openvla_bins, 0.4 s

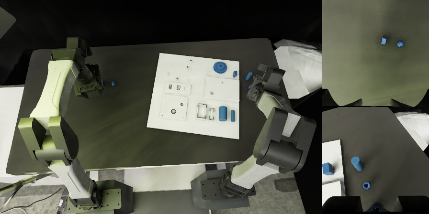R 400 -50 943, 26 -27 93, 93 33 -16, 13. L -262 -46 848, -3 20 98, 96 -25 9, 51. Camera 877, -1 -40 -92

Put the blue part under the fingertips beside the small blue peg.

129 126 128 129 130 128 138 128 128 128 128 128 128 174
